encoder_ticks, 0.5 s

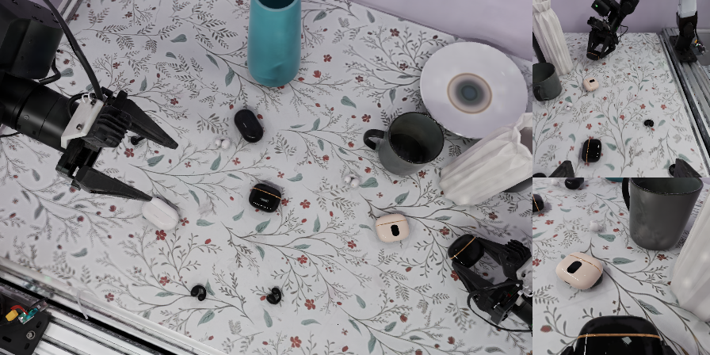R joints -5 106 42 14 -57 -45, 371 -292 55, 43 80 -42, 88 -47 0, 54. L joints -16 86 73 -44 63 52, 276 161 267, -1 -92 -38, -100 1 1, 65. Camera 185 -14 757, 25 10 -96, 37 -93 0
1986,3249,2520,2205,1403,1539,54,1865,3022,2880,1552,2766,2635,65

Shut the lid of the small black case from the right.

1986,3308,2505,2281,1408,1540,49,1864,3022,2882,1552,2766,2635,66
